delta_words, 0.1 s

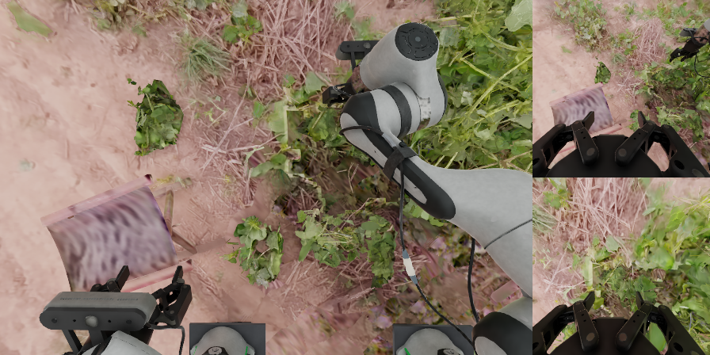R 192 827 226, -9 100 0, 99 9 6, 84. L -207 523 -144, -1 88 47, 100 1 -1, 89. Camera 1055, -3 100 3, 100 3 0

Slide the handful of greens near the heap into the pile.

R left 7 down 15 away 31 tipaway 4 ccw 4 tipright 2
